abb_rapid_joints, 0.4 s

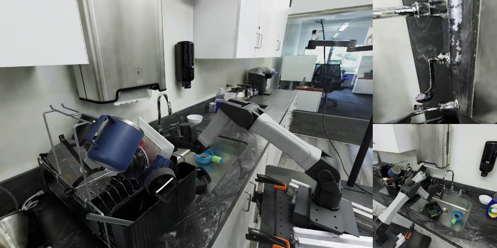R joints -4 154 97 47 -7 95, 679 10 225, 99 4 -17, -17 10 -98, 73. Camera 97 573 620, 53 -77 -35, -82 -57 -1
MoveAbsJ [-4.5,153.8,96.9,47.4,-6.7,94.8], vmax, fine, tool0;
g_MoveTo 73.4;

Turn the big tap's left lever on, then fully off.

MoveAbsJ [-7.1,125.4,66.3,42.8,-10.9,67.5], vmax, fine, tool0;
g_MoveTo 73.9;
